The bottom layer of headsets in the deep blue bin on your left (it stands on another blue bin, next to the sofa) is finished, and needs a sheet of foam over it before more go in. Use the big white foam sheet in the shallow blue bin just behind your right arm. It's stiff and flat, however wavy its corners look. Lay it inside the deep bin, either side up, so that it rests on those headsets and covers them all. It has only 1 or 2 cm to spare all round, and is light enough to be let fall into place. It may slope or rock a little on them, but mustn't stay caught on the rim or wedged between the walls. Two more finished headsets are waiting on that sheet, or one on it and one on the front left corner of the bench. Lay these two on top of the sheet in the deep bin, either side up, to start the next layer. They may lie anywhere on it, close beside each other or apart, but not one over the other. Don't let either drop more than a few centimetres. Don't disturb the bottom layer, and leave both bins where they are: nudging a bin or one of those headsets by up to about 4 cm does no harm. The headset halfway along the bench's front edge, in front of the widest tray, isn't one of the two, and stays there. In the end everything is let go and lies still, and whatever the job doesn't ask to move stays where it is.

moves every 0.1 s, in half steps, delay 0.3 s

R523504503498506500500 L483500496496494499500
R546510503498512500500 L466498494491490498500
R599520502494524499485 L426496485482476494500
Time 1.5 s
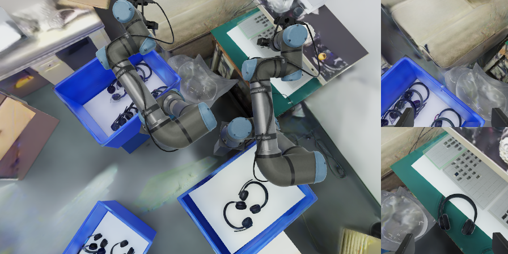C576 R595741408507587548599500485087 L443740434509587549599499484087

R634526500492534500485 L400494479476470494500
R666532490490540500474 L376494475469462491500
R668530481492542500488 L372494474469460491500
R668532463492540500479 L370494474469458491500
R666530453490540502489 L370494474469458491500
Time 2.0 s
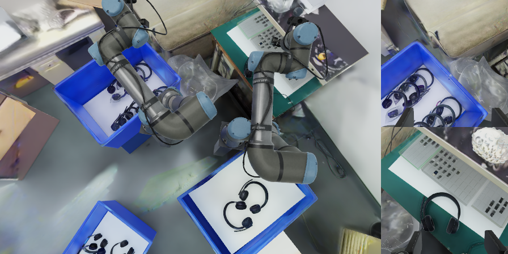C576 R614744408515589543595499468073 L429740431505592539600495500087

R653530427490538502485 L372494474467460492500
R643528413491540504494 L372494472467460490500
R622528384492540502494 L372494472469460491500
R610526370493540504500 L370494474469460491500
R591526352493540504500 L374494475469460491500
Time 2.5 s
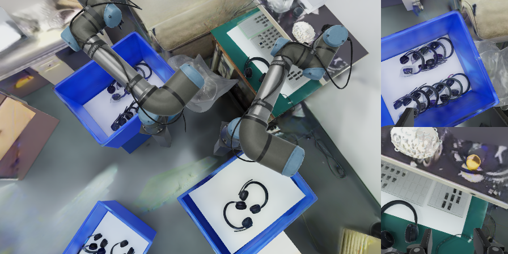C576 R651752397525592529580497440049 L400739425503599516594492533087

R584528348491540506500 L379494476469462491500
R570526343491540506500 L408496479478470493500
R563528338491540506500 L435498485484480496500
R550526335493540506500 L471498493493490498500
R541526331494540508500 L487498499
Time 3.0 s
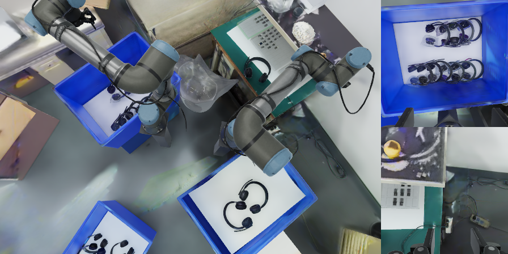C576 R674758365529594514557495418045 L371737419509599493579498562087

R526528329494540508500
R517528327494542508500
R505528326496542507500
R494530326496540509500
R477538333496540509500
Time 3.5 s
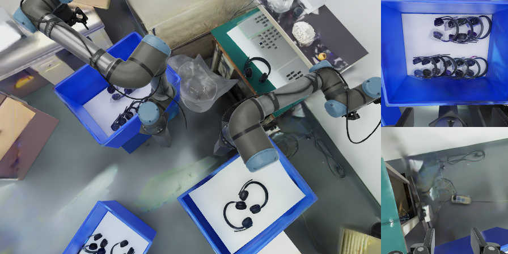C576 R684763327527596500529492405045 L366737418511599489574500567087

R463544340496538509500
R439564354498538509500
R428578365498536509500
R411592380498536509500
R406592385498534509500
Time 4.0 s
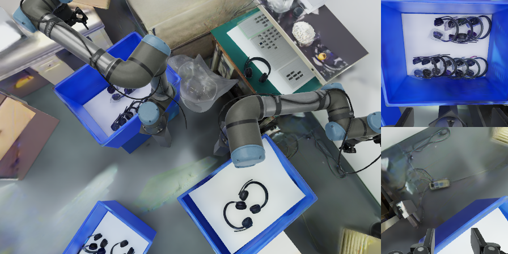C576 R680772289519598490498490401045 L366737418511599489574500567087

R394596394500536510500
R391594401500536510500
R383596409500536510500
R380598416500536508500
R375600426502538508500
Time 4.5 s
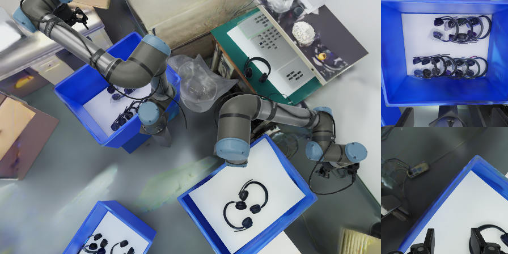C576 R656795260506599485468488406045 L366737418511599489574500567087

R373602435502538510500
R372600447502538510500
R374598455502536510500
R402576469502528508500
R429554480503520505500
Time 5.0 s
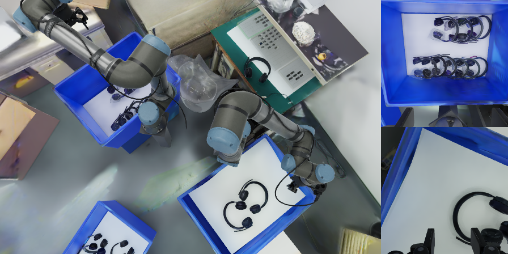C576 R628817243494599486443485419045 L366737418511599489574500567087

R469524493500508502500
R485512498
hold
hold
hold
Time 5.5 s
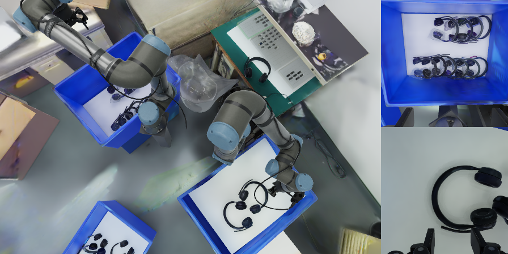C576 R614828238489599488432484428045 L366737418511599489574500567087

hold
R503522503
R505544505
R509594510
R514628513500498500500
R512648514502496501500
R511644512
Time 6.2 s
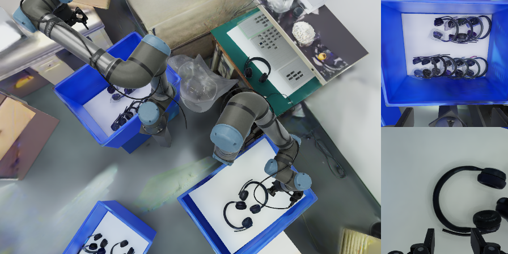C576 R615836239490599488433484428045 L366737418511599489574500567087

R501624504
R496606501
R493574496
R495558495
R497532497
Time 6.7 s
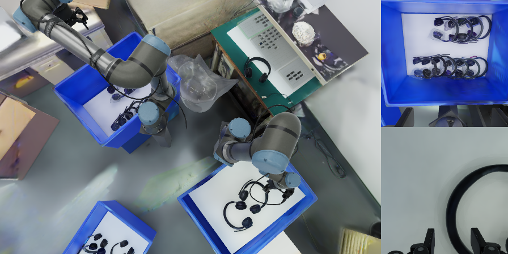C576 R616864241489599489434484427045 L366737418511599489574500567087

R498522499
R500508498
R500504498
hold
hold
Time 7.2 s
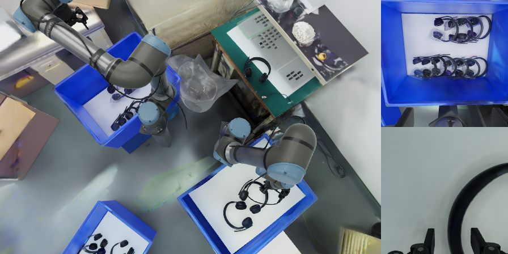C576 R615874240489599489434484427045 L366737418511599489574500567087

hold
R502500500500500500460
R502500500500500500460
R500502500500500500460
R500502500500500500470
R500502500500500500485
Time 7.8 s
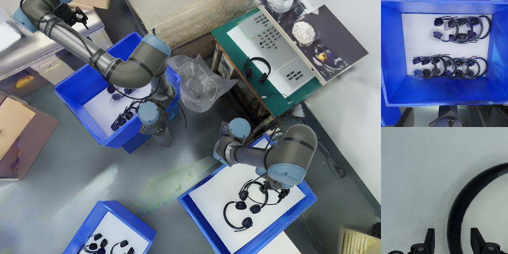C576 R615874240489599489434484427037 L366737418511599489574500567087

R500502502500500500485
R500502500500500500485
hold
R498500500
hold
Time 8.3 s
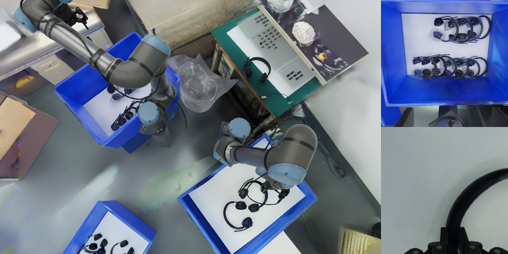C576 R615874240489599489434484427015 L366737418511599489574500567087

R498472500
R498444500
R502384500
R502348500
R512318499498498499490
R517320502
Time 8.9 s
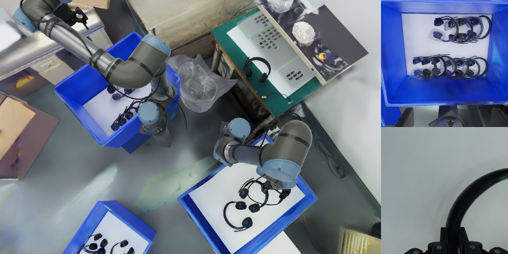C576 R614866240488599489434484426015 L366737418511599489574500567087

R559336514498490499490
R595352526500486498490
R633372548500478498490
R644378559500478498490
R649386579500476500490
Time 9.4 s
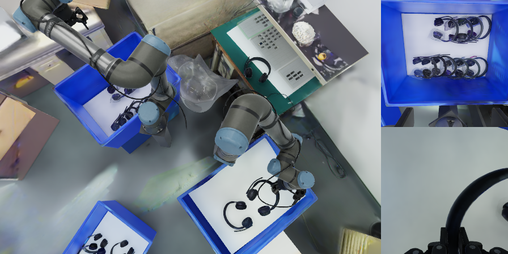C576 R621830242489599488437484424015 L366737418511599489574500567087

R643386588500476500490
R634390603500476500490
R630390610500478500490
R621394623500478500490
R614394630500478500490
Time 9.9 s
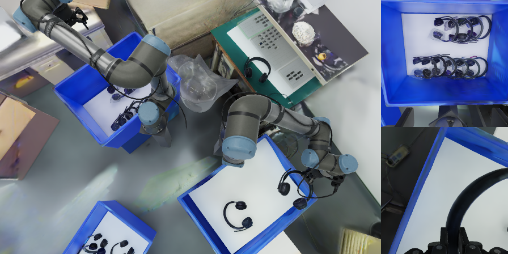C576 R653803258492599486452484414015 L366737418511599489574500567087

R596412645500478498490
R586428656500478500490
R560462677500476500490
R546482688500474500490
R520498699500472500490
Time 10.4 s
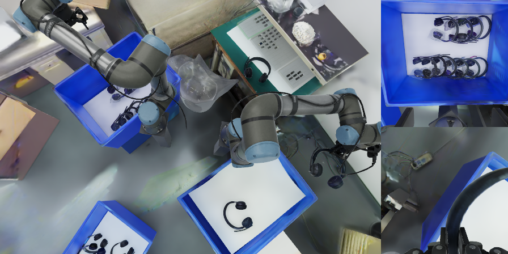C576 R679781287495599485467484407015 L366737418511599489574500567087

R512498699500472500490
R491498698500474500490
R483498698502474500490
R461498695502474500490
R453500693500474500490
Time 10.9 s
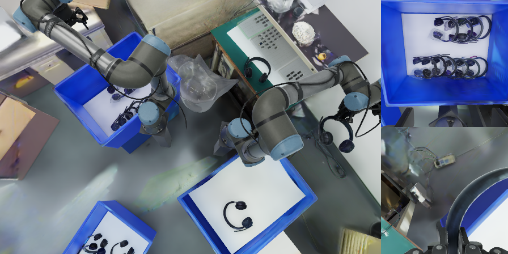C576 R686777331498599484488484402015 L366737418511599489574500567087

R435498687500474500490
R426498683500474500490
R408498677500474500490
R398500671500474500490
R393504666500476500490
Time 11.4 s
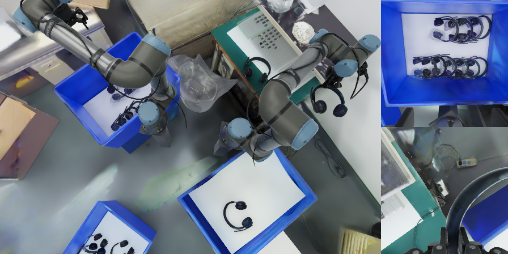C576 R674777379501599484511484402015 L366737418511599489574500567087

R394510664500478500490
R404526670500482500490
R413538674500484500490
R413546674502486500490
R406546671502488500490
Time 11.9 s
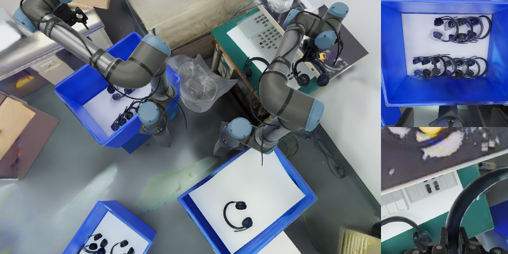C576 R653779414504599484527484405015 L366737418511599489574500567087

R394546664500488500490
R387546660500488500490
R374544648500488500490
R368544642500488500490
R358544634500488500490
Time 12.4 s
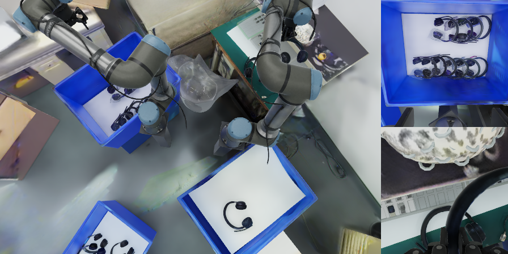C576 R631789453505599485537484408015 L366737418511599489574500567087

R350544628500488500490
R341542615500490500490
R337540608500490500490
R332540597500490500490
R331538591500490500490
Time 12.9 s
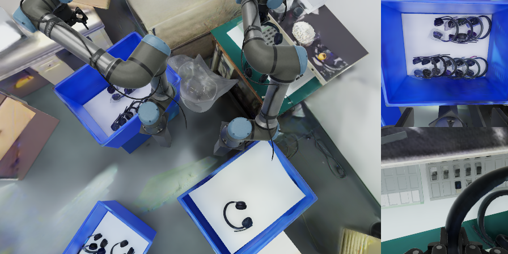C576 R600799484507599486546484412015 L366737418511599489574500567087

R364530566500492500490
R400522545500494500490
R453510518
R479504507
hold
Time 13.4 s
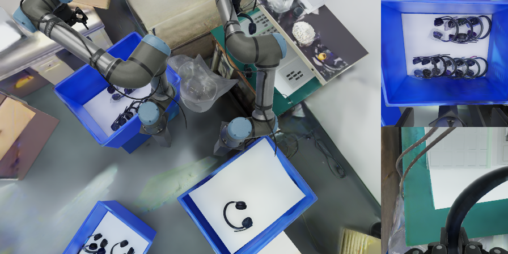C576 R565807504508599486552484416015 L366737418511599489574500567087

hold
R500518500
R500536500
R500576500
R500604500
R500620500
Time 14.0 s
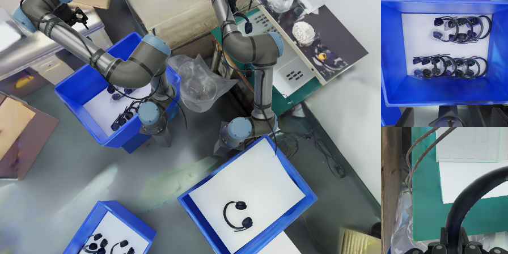C576 R560810505508599486553484417015 L366737418511599489574500567087

R500616500
R500592500
R500572500
R500542500
R500528500
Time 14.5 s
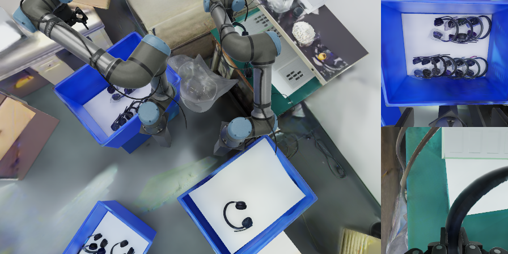C576 R560835505508599486553484417015 L366737418511599489574500567087

R500512500
R500506500
hold
hold
hold
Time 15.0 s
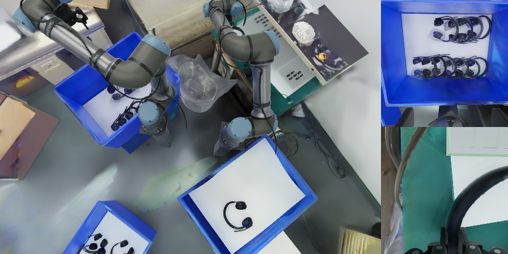C576 R560840505508599486553484417015 L366737418511599489574500567087

hold
R502502500500500500530
R502502500500500500530
R500500500500500500530
R500498500500500500521
R500482500500500500510
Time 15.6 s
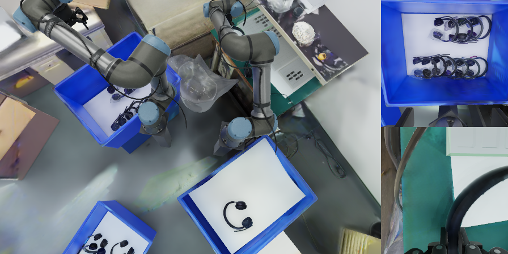C576 R560841505508599486553484417020 L366737418511599489574500567087

R500464500
R499418502
R499382502
R499356502
R500352502
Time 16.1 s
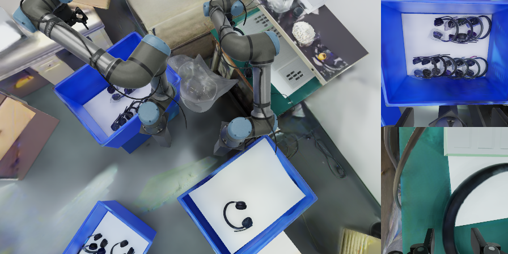C576 R560836505508599486553483417045 L366737418511599489574500567087

R500352502
R500358502
R500392500
R500422500
R500462500
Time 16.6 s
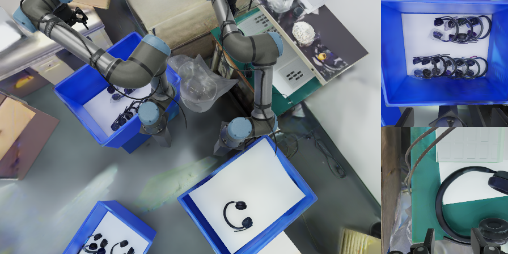C576 R560807505508599486553484417045 L366737418511599489574500567087

R500478500
R500494500
R500496500
R500494500
R500494500
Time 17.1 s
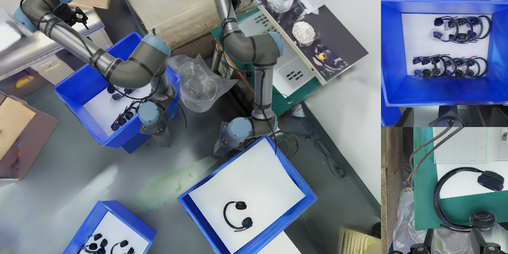C576 R560795505508599486553484417045 L366737418511599489574500567087

R500494500
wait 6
R520498491
R543494481502502500500
R591488459502506501500
R624482443502510501500
R648478424500510502500
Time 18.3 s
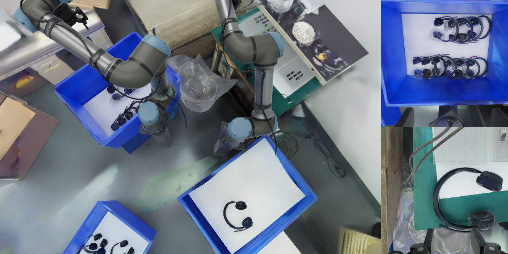C576 R562794505508599486553484416045 L366737418511599489574500567087

R648474416502510501500
R648474406502510501500
R644474401502512501500
R636474392502512501500
R631476387502512501500
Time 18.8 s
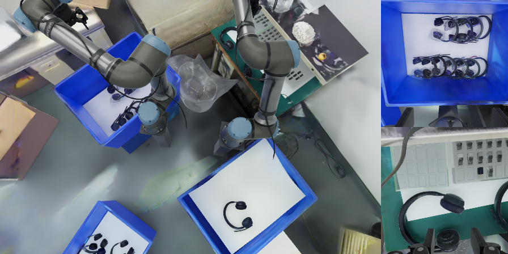C576 R591789490506599488547486413045 L366737418511599489574500567087

R623474379504512501500
R620474376502512501500
R612472368504512501500
R604472363502512501500
R594472353504512501500
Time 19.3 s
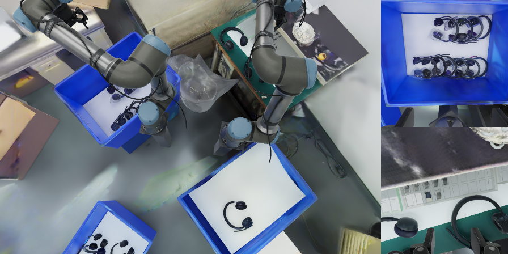C576 R622783464504599490538489408045 L366737418511599489574500567087

R587472351502512501500
R578472347504514501500
R573474346504514501500
R578482347504516501500
R585490353502518501500
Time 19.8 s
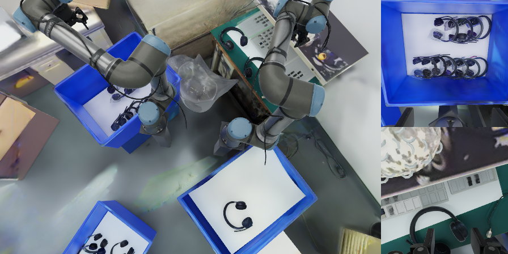C576 R644776431502600492529492405045 L366737418511599489574500567087

R594500355502522501500
R596506355502522501500
R591510350502524501500
R584510348502524501500
R570510341504524499500
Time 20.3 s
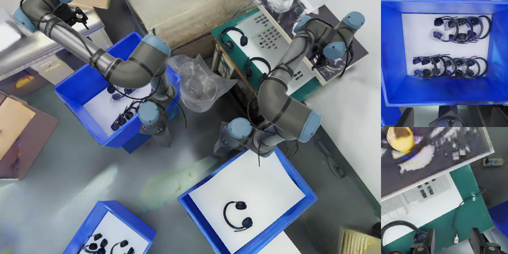C576 R664772397500600495515495401045 L366737418511599489574500567087

R563510338504524499500
R550510333504524499500
R543508331502524501500
R528508328502524501500
R519510326502524501500
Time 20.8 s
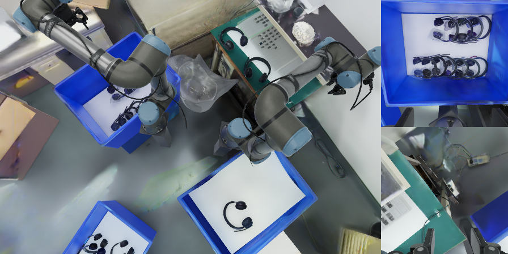C576 R681774361500600498496498400045 L366737418511599489574500567087

R508508389502516500500
R503504454502506500500
hold
hold
hold
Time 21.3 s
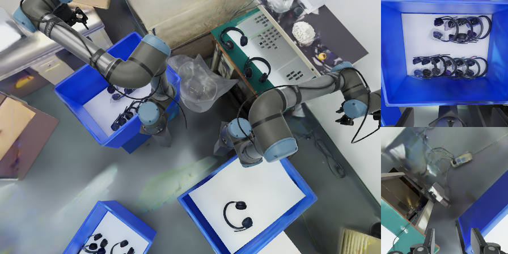C576 R687775327499600500479499402045 L366737418511599489574500567087

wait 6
R497504437500510500500
R495506371502518500500
R484506325503526497500
R476504327503524497500
R466512329503524497500
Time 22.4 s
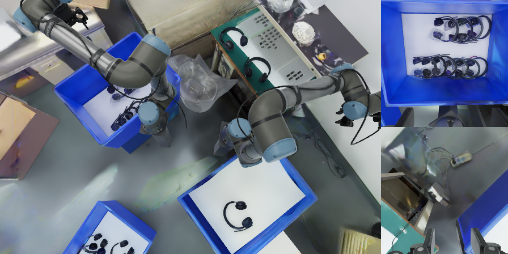C576 R686776322499600500477500403045 L366737418511599489574500567087

R464518330503524497500
R459526333503524497500
R457528335504524499500
R448534338504524499500
R440536342504524499500
